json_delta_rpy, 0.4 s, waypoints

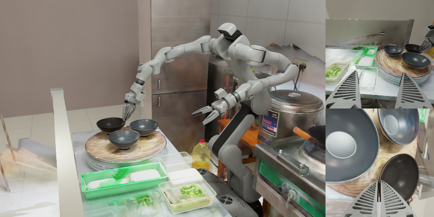R 685 -65 168, 45 8 -89, 88 14 46, 5. L 335 262 242, 92 0 -39, 0 -100 -1, 119. Camera 1097 1663 880, -34 -88 -34, -93 36 0

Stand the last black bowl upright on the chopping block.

{"right": {"position": {"x": -1.6, "y": 0.6, "z": -9.3}, "rotation": {"roll": -0.5, "pitch": 0.0, "yaw": 0.5}, "grip": 0.25}}
